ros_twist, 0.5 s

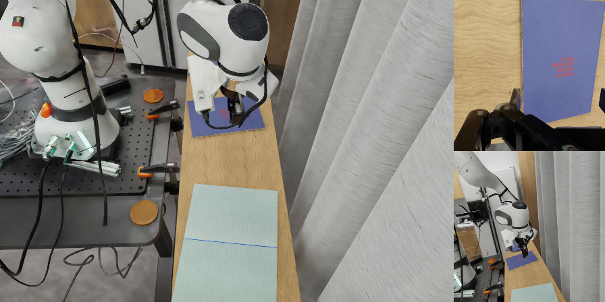R 370 26 119, -6 36 -93, -14 92 36, 85. Camera 340 -615 748, 2 62 -79, 100 -3 0

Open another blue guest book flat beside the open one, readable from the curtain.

twist: {linear: {x: 0.000, y: 0.024, z: 0.000}, angular: {x: 0.00, y: 0.00, z: 0.01}}
gripper: {position: 0.085}
